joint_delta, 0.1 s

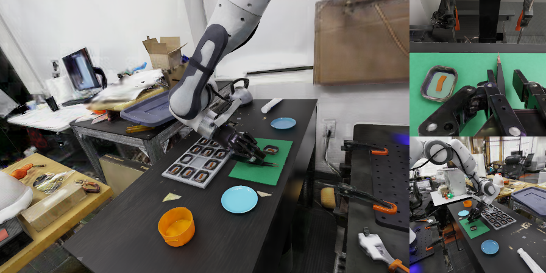R joints -7 53 9 -89 -7 87 3, 435 -3 33, -82 -3 -57, -3 100 -1, 28. Camera 225 530 450, 54 -70 -47, -84 -50 -22

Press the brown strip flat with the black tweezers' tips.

R500507498494499520504501
